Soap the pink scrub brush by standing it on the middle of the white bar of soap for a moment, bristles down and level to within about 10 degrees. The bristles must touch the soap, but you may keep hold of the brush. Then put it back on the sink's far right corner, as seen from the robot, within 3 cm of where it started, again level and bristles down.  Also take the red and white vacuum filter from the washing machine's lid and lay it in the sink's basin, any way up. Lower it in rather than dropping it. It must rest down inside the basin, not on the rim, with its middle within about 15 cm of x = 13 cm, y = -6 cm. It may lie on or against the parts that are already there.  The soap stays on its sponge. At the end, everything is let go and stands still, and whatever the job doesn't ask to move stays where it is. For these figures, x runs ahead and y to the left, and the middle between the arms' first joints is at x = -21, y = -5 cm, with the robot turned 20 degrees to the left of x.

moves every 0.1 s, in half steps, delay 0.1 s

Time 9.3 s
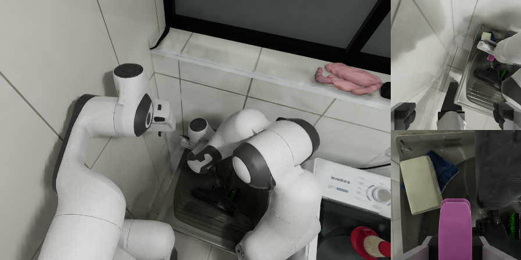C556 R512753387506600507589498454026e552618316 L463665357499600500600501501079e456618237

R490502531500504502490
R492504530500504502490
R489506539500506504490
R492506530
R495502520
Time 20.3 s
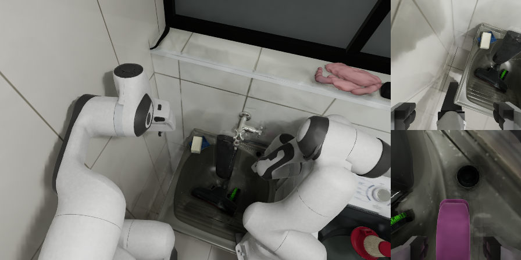C556 R598770376496600507588500548055e596621318 L463665357499600500600501501079e456618237

R514416477
R531404460494510496500
R537416448491522491500
R544432445489528489508
R554436439489530487508
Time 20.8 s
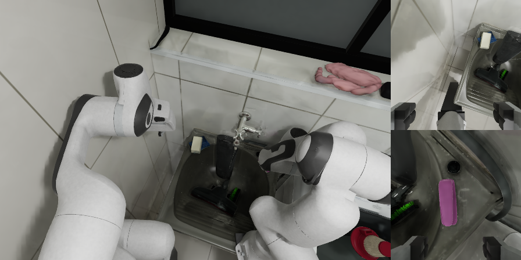C556 R607749367502600502594498535055e583611300 L463665357499600500600501501079e456618237

R560440438487532487511
R560440440487532487508
R558442442487532487511
R556446442489530487508
R548456447491526489509
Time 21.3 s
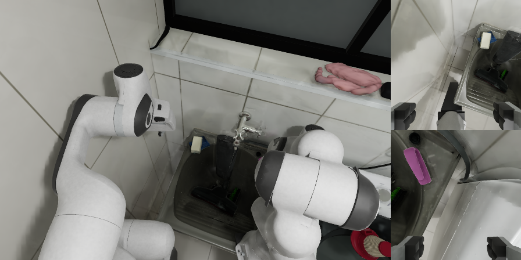C556 R622734351512598488599488506066e560608289 L463665357499600500600501501079e456618237

R543462453491524491507
R541466455491522491509
R543464453491522489508
R541466451491522489509
R539470448493522491507
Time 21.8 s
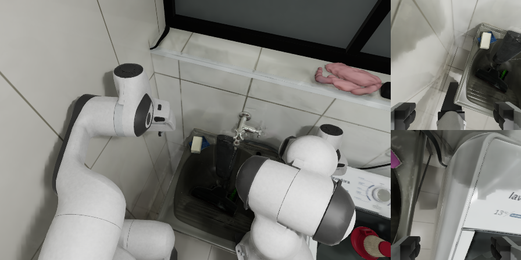C556 R633724338517596476597480486072e550610285 L463665357499600500600501501079e456618237

R539472448502512498506
R542474447512504501505
R538478444516502503505
R534482446516502503505
R534482446516502505505
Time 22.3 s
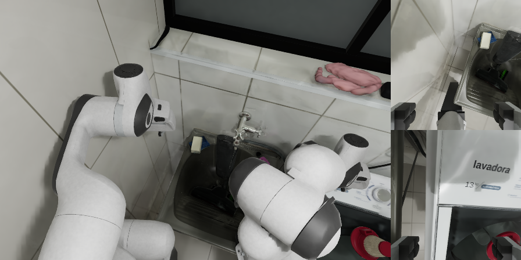C556 R643718324514597482596482477073e545611282 L463665357499600500600501501079e456618237

R536484442516502503505
R536486440516502503505
R534488440516502503505
R534488440516502503505
R534488440514502503505
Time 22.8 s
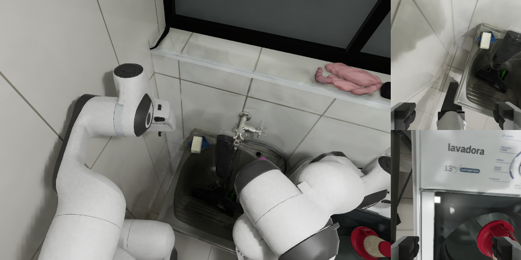C556 R652714308511599496595489472073e546611278 L463665357499600500600501501079e456618237

R534488442514504503505
R536488442514504505505
R538488440516502505505
R538488440516502505505
R536492440516502503505
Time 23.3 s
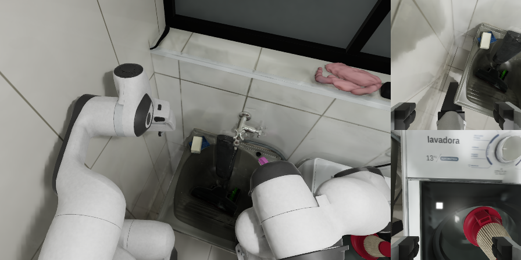C556 R660711294508599507595495468073e550609275 L463665357499600500600501501079e456618237

R536496440514502503505
R538502440510502503505
R538504442506500502505
R524504466502500502505
R520506471502500500505
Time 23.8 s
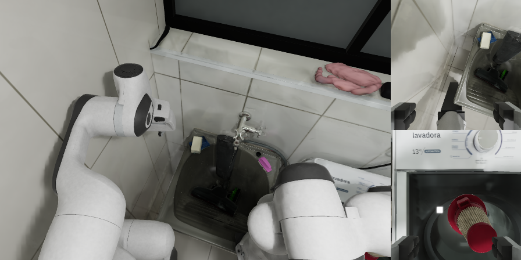C556 R669711278505599516594500466073e559607273 L463665357499600500600501501079e456618237

R518506471500500500505
R522508463500500500505
R520508471500500500505
R515506481500500500505
R511506483500500500505
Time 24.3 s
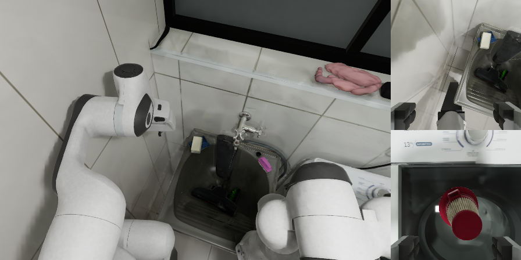C556 R673712272505599516594500467073e565607273 L463665357499600500600501501079e456618237

R511506485500500500505
R511506485500500500505
R509506485500500498505
R509506485500500498505
R509506489500500500505
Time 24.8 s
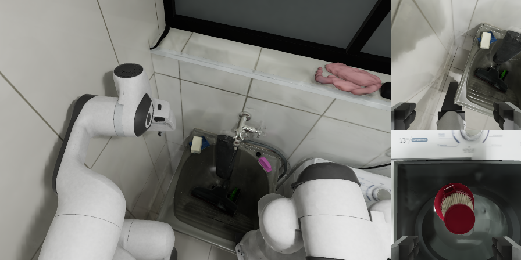C556 R675713269506598516594500467073e567607273 L463665357499600500600501501079e456618237

R507504492500500500505
R504502496500500500505
R502500498500500500505
R500502498500500500505
R503520508500500500505
R509540521500500500505
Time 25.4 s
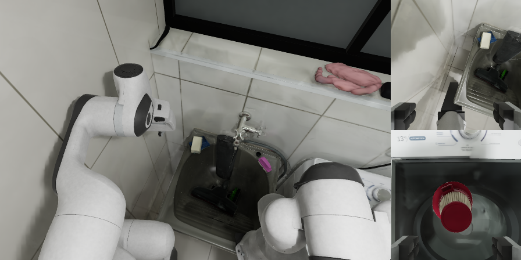C556 R675714269505598517594501467073e570607273 L463665357499600500600501501079e456618237

R509536517498500498505
R509530513498500498505
R503524508500502500505
R503532512500500500505
R507530511500500500505
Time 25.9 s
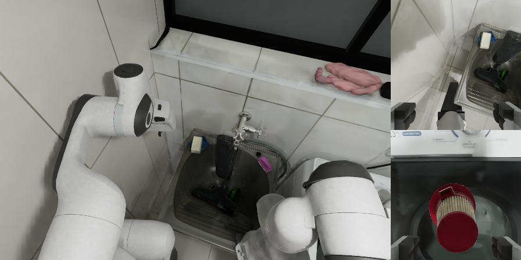C556 R676723273505599516594501467073e575607274 L463665357499600500600501501079e456618237

R506520506500500498505
R504514502500500498505
R504516502500500500505
R502518502500500500505
R504516502500500500505
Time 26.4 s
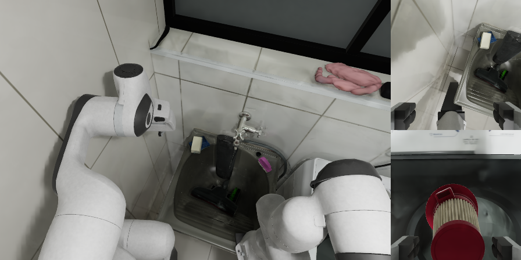C556 R677727274505599516594501467073e580607275 L463665357499600500600501501079e456618237

R504516502500500498505
R502512500500500500505
R502506498500500500460
R502500498500500500460
R502500498500500500460
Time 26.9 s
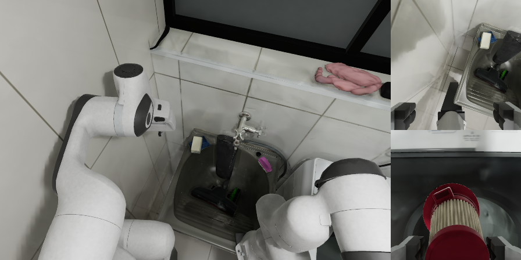C556 R678729274505598517594500467052e582607275 L463665357499600500600501501079e456618237

R500502500500500500460
R500502500498500500460
R502500500498500500460
hold
hold
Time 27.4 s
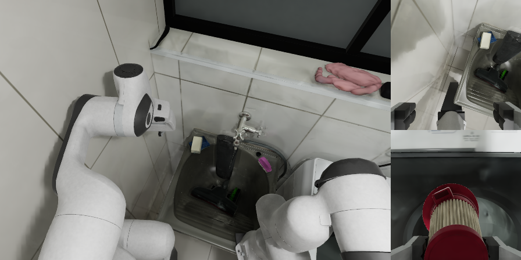C556 R677729274505599516594500467052e582607275 L463665357499600500600501501079e456618237

hold
hold
R498494500
R498486502
R491464509
R487446515
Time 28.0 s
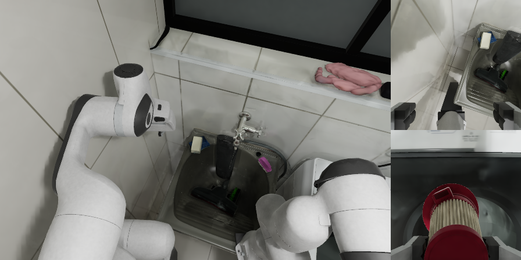C556 R677726275505599516594500467052e578607275 L463665357499600500600501501079e456618237

R470436528
R457440537500496502490
R445460547498492504490
R445474547498492506490
R445490547498492506490
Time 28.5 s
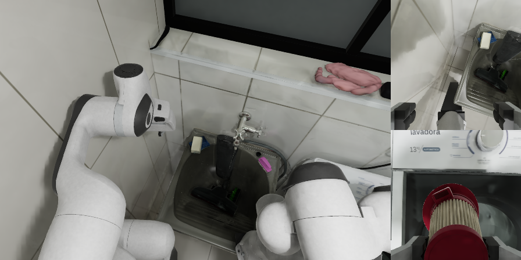C556 R667714284502599515596502471052e562607273 L463665357499600500600501501079e456618237

R447490549498492506490
R445488549498494506490
R445488547498494506490
R445490547498492504490
R445490547498492504490
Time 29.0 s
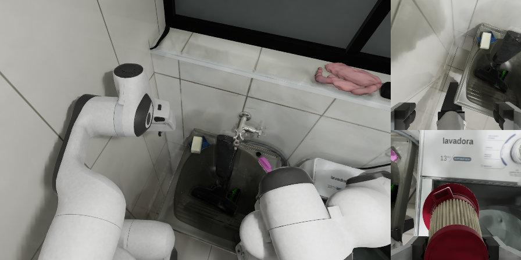C556 R655712296497599513597506477052e551609271 L463665357499600500600501501079e456618237

R445490549498492504490
R445488549500492506490
R445490549500494506490
R445492549498494506490
R445494549498492504490
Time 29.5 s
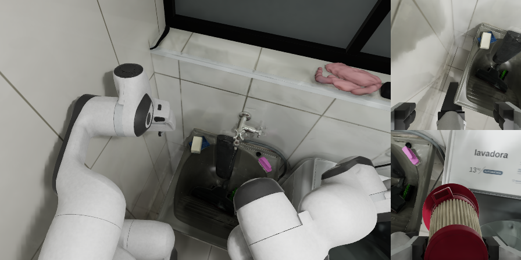C556 R640710309491599510598511485052e541613267 L463665357499600500600501501079e456618237

R445498549498492506490
R445504547498492506490
R445508547498492506490
R445516547496492504490
R445520543492490505490
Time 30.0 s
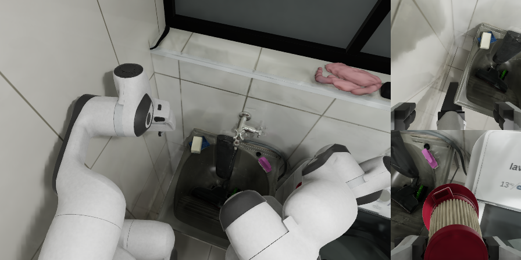C556 R626712322485599506599515492052e538615263 L463665357499600500600501501079e456618237

R447528541492490505490
R451530541492490505490
R453536539492490503490
R453538539492490503490
R455540537492492505490
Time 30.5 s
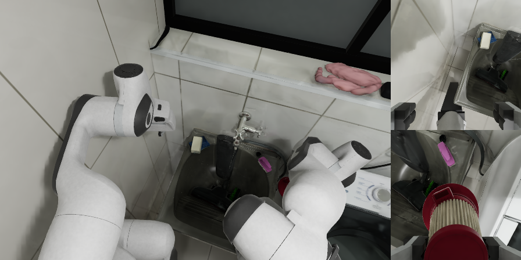C556 R614719331481598497598519500052e543613264 L463665357499600500600501501079e456618237

R455542537492492505490
R455542537494494504490
R453542537498496502490
R454542533
R454544533502500502490
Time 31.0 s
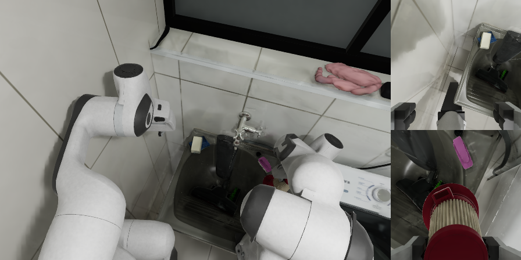C556 R603730340478597490597522505052e553609271 L463665357499600500600501501079e456618237

R456546533504500502490
R456548533
R456550529502500502490
R454552527
R458552525502502500490
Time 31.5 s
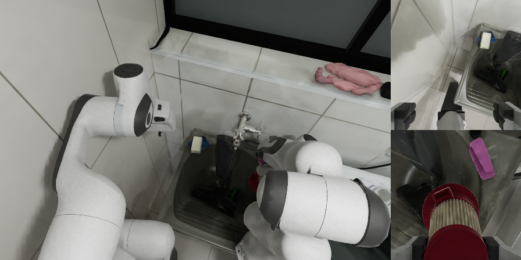C556 R591742348477597491597524506052e563607282 L463665357499600500600501501079e456618237

R460554523502506496490
R461556517503512492490
R463558516501518490490
R465562512499518490490
R465564510499518488490
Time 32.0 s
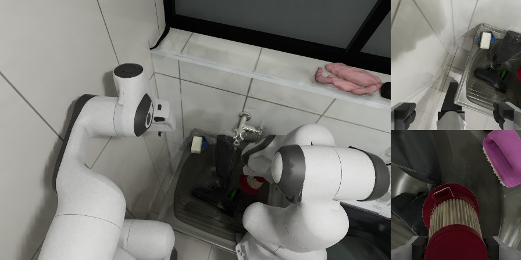C556 R580758353482598494598518495052e574610302 L463665357499600500600501501079e456618237

R467564510499518488490
R470560506499516488490
R484534505500510494490
R490528505500506496490
R494528504500508496490
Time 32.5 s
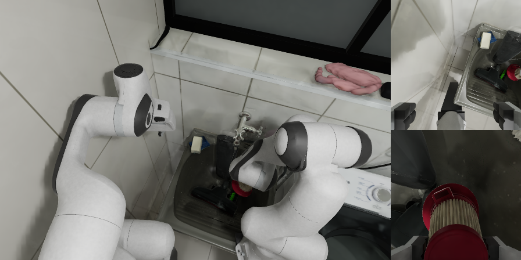C556 R574771354489599495598510483052e581619321 L463665357499600500600501501079e456618237

R486538501498506496490
R486532501500504496490
R496520502
R500514502
R496516500
